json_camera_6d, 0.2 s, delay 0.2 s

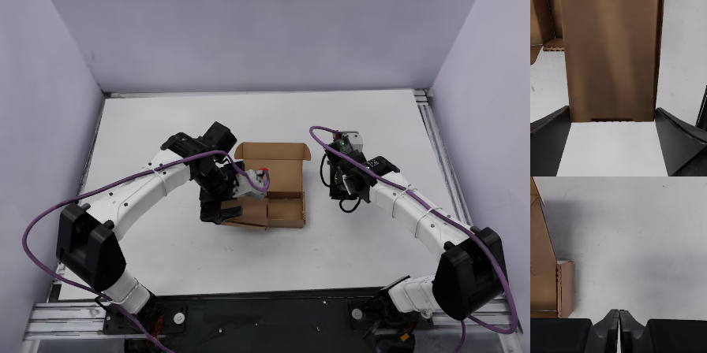R 194 41 955, 3 -1 100, 100 1 -3, 0. L -109 72 917, 36 50 79, -1 85 -53, 83. Camera 969, -1 -52 -85
{"right": {"position": [0.194, 0.041, 0.955], "rotation": [0.006, -1.000, -0.007, 0.999, 0.006, -0.031], "gripper": 0.000}, "left": {"position": [-0.109, 0.072, 0.917], "rotation": [0.934, -0.185, -0.306, -0.006, 0.847, -0.531], "gripper": 0.083}}

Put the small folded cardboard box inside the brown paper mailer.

{"right": {"position": [0.194, 0.041, 0.955], "rotation": [0.006, -1.000, -0.007, 0.999, 0.006, -0.031], "gripper": 0.000}, "left": {"position": [-0.050, 0.054, 0.934], "rotation": [0.934, -0.180, -0.308, -0.010, 0.850, -0.527], "gripper": 0.076}}
